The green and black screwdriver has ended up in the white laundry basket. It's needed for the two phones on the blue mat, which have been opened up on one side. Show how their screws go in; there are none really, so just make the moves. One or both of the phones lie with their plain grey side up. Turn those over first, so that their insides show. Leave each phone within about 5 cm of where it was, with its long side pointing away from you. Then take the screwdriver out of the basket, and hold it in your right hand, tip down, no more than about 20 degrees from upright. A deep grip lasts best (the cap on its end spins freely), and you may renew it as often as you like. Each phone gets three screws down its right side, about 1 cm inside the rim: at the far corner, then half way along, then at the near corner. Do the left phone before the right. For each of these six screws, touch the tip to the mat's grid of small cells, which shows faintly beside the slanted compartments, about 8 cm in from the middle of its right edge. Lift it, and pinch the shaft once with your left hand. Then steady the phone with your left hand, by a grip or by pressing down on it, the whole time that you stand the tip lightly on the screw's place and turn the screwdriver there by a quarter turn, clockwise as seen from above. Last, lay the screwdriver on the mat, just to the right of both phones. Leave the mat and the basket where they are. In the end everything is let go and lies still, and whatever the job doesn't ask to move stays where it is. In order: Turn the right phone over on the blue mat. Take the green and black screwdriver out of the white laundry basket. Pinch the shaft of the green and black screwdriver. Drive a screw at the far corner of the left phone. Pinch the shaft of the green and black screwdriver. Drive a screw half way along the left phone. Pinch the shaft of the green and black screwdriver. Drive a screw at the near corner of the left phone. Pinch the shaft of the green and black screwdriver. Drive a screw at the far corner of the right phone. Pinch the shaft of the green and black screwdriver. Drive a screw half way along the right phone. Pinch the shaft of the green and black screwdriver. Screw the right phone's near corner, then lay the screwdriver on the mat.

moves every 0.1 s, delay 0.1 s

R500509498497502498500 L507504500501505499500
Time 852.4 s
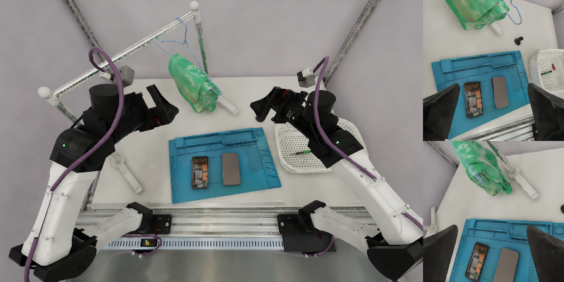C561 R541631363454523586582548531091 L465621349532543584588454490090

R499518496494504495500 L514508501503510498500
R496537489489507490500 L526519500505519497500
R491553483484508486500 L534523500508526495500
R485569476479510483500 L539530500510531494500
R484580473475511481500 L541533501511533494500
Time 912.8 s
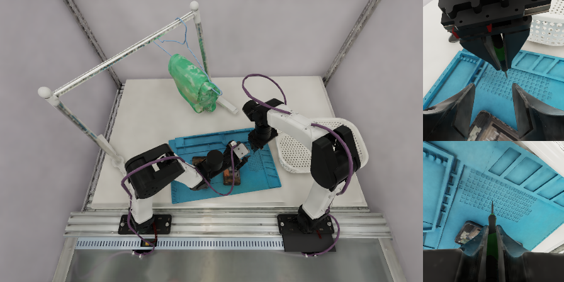C561 R545697355517598510556499417011 L536694353581511557555518419049

hold
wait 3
R498507499498500500490
R498513497496499498490
R499517497495499498490
R499521496494499497490
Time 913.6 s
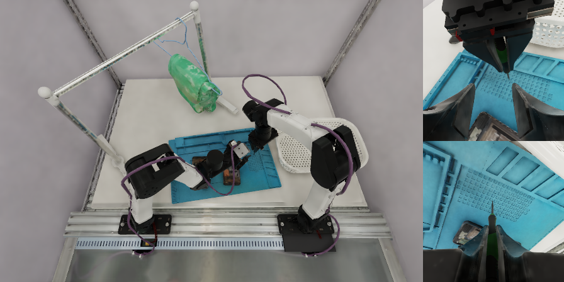C561 R545697355517598508556497417011 L536694353581511558555518419049

R500522496493500497490
R501522496493500497490
R500517497495500498490
R500514498496500498490
R500514497496500498490
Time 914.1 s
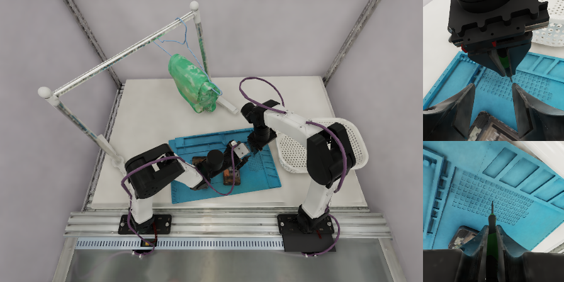C561 R546700354519598505556493418011 L536694353581512557555518419049

R500514497496500498490
R498502498499500501490
R496490499503500504490
R482468494505499516490
R468446488506499527490
R462441488506499531490
R463448488504499529490
R476471492501499518490
R486487498500500509490
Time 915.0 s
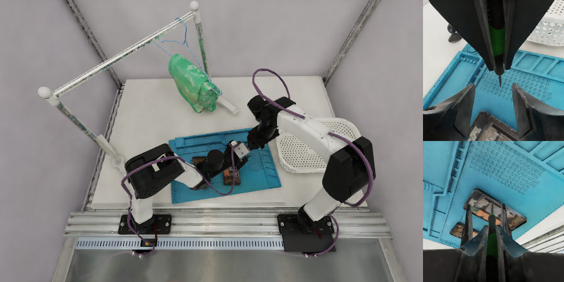C561 R538685351495599512556513419011 L536694353581512557555518419049

R491492501501500505490 L500499500500500500460
R493493502502500504490 L500499500500500500460
R493493502502500505490 L500499500500500500462
R493493501501500504490 L500499501501500500489
R494493500501500504490 L499499501
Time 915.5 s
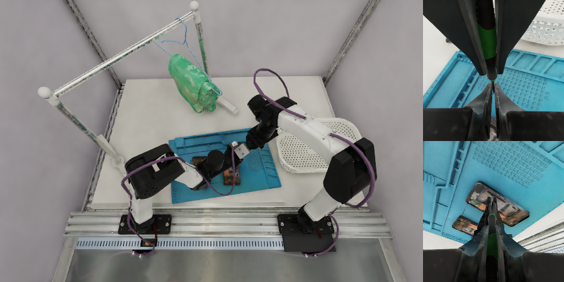C561 R537685351493599513557514419011 L536695353582512556554517418002

R495493500501500504490 L499498502
R495493500501500504490
R495493500500500504490
R495493500500500504490
R495494500500500504490
R495494500500500503490 L499499501500500500522
R495495500500500503490 L500500501500500500522
R495496500 L500500501500500500519
R501501502 L500500500
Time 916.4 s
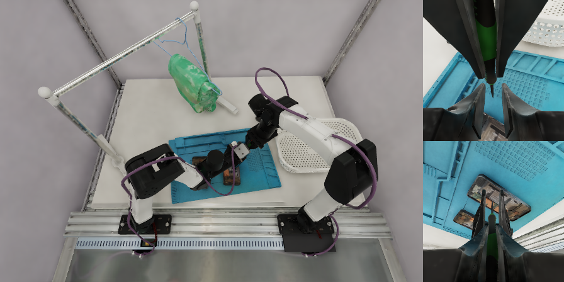C561 R535682350488599512556517419011 L536694353582511557554517418023

R504504503501501497490
R504505503501501497490
R504505503501501497490
R504505503501501497490 L491500495
R504504502 L482499490501500499500
R501505502501497497490 L458507478503500509500
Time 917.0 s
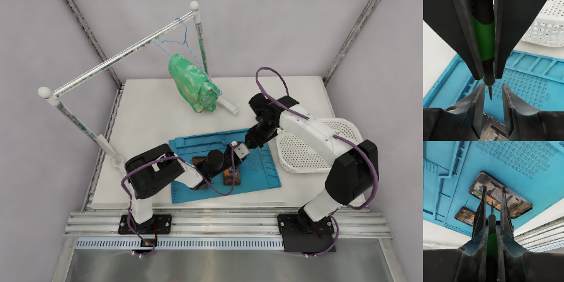C561 R535682350488599512556517419011 L535694353582511557555517418023

R498505500501493498490 L437517467506500519500
R490505498503480497490 L413528457509500539500
R483506496504468497490 L397539452512501555500
R472508495506453496490 L390541450514500567500
R466508496508444496490 L386544450515500574500
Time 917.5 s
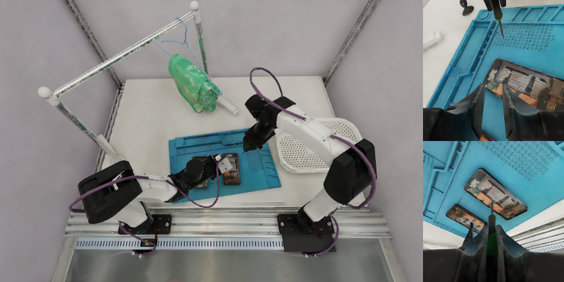C561 R532683348489599512573516433011 L507692339574528561545546424023

R459509494509435495490 L404543459515498568500
R456509493510429495490 L418542469516496561500
R454509492510425495490 L448541479511497544500
R453509491510424495490 L474536489507499528500
R454509490509425495490 L486530496503499517500
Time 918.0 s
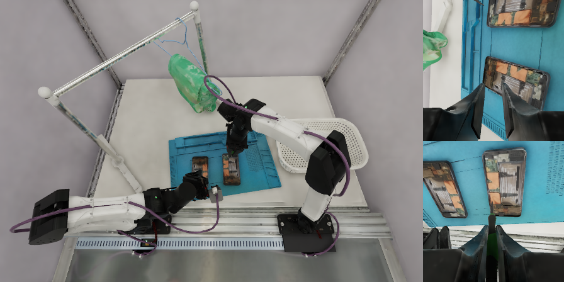C561 R514685344485598511599515509011 L489695327556548567513575435023

R455509488508427495490 L490526496500500511500
R461510486507433494490 L492519496500500506500
R465510486506439494490 L493515496499500505500
R470514489505450495490 L493515496499500505500
R472517492505459497490 L493515497499500505500
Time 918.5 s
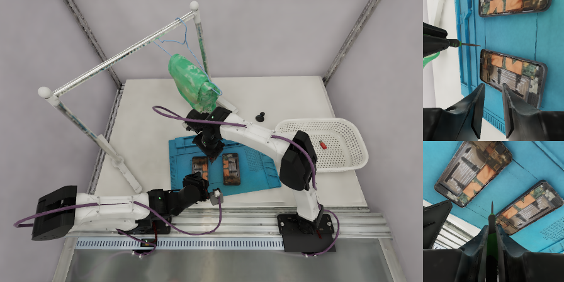C561 R496688339482598508564506577011 L489698327554551567510576435023

R481520496503474498490 L493515497499500505500
R487521498501485500490 L493515496499500505500
R492516501500493501490 L493514497500500505500
R495512502499496501490 L495509498500500503500
R498512500499497500490 L497504500
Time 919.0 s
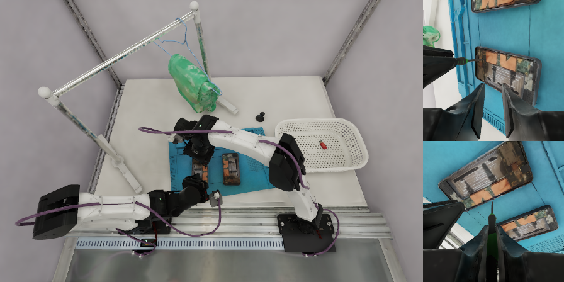C561 R491692337482598507548503588011 L487702326551554567506576435023

R499512499498497499490
R499512499498497499490
R499511499498497499490
R499511499498497499490
R499511500498497499490
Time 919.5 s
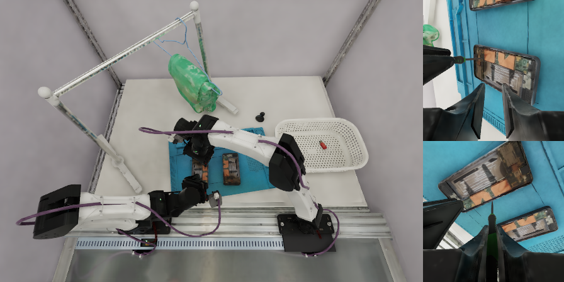C561 R491692337482598507548503588011 L487702326551553567506576435023

R499510500
R499507499
R499502499
hold
hold
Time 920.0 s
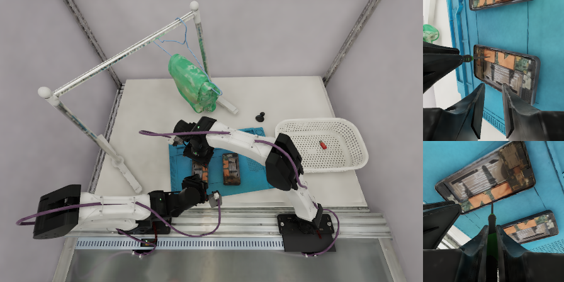C561 R491695337483598505545503589011 L487702326551553567506576435023

hold
hold
hold
L498507500499500504500
L495514500498499507500
L494519499498500509500
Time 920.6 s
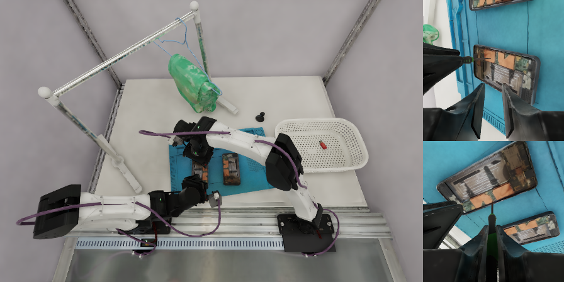C561 R491695337483598504545504589011 L486703326550555567505576435023

L495519497497501510500
L496516497498501508500
L497513497498501507500
R500505499500501499490 L497512497498501506500
R501511498499500498490 L498511497498501506500
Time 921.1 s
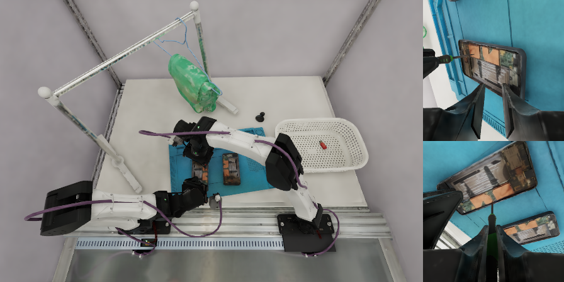C561 R491695336483598504545504589011 L484709325544561565497574433023

R501514499499500497490 L499508497499501504500
R501516500498500496490 L499506497499501503500
R500517500498501496490 L499505497498501503500
R500518500498501496490 L500505497498501502500
R500512500 L499506497498501502500
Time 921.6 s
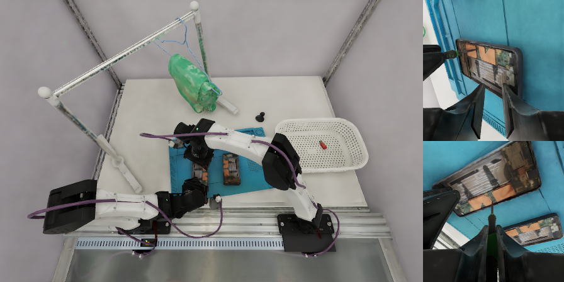C561 R492698336485599503545504589011 L484709325543561566496575434023

R500511500 L499506498498501502500
R500511500 L499505498498501503500
R500511500 L499505498498502503500
R500511500 L499505497498502503500
R500511500 L499505498498502503500
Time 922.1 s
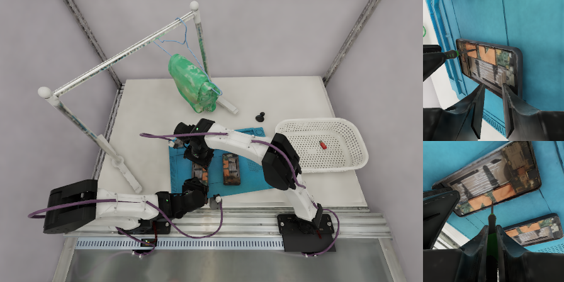C561 R492698336486599503545504589011 L484709325543561566495575434023

R501510502501522496490 L499505498498502503500
R503510503502544494490 L499505498498502503500
R505511502503567493490 L499505498498502503500
R506511501503581492490 L499505498498502503500
R507511501503586493490 L499506498498502503500
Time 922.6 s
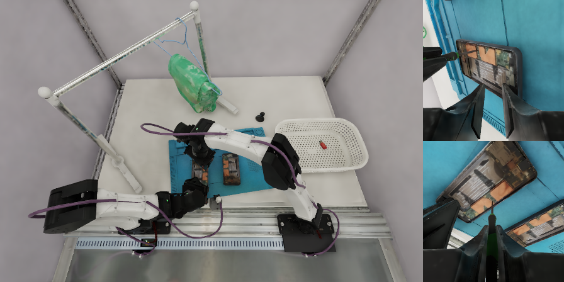C561 R491698336490599509580502561011 L484709325543561566494575435023

R508511501504587493490 L498506498498502503500
R509511501503586494490 L498506498498502503500
R510510500503585494490 L498506497498501503500
R511510500502577494490 L498506497498501503500
R511510499501569494490 L498506498498501503500
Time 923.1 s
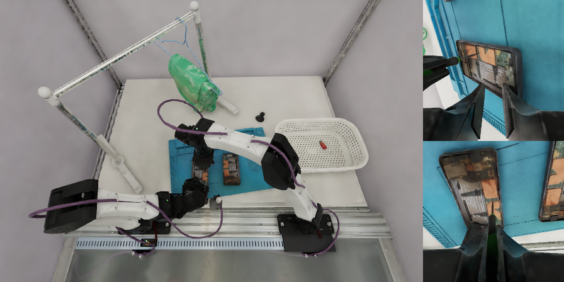C561 R491698336504599514595501469011 L484709325543561566493576435023

R510499500502542497490 L498506498497501503500
R508488501503517499490 L498506498497501503500
R507472502506505503490 L501492498499501496500
R507455503508501507490 L503477499500501489500
R519453508508504507490 L512449501503501476500
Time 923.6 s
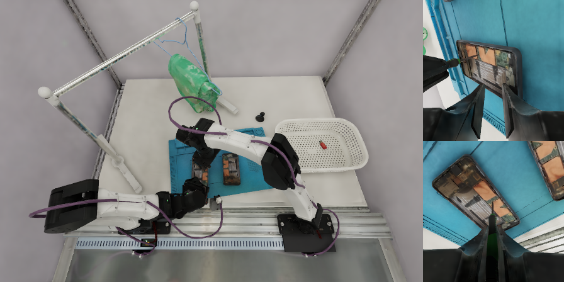C561 R492698336507599512582501443011 L485709324545561565493575434023

R530453514507506506490 L521424505507500464500
R553465520505510502490 L535423510504501460500
R570478527502513498490 L547431515500503460500
R586487530500514495490 L569440526493505455500
R590486530500514494490 L586442534487508449500
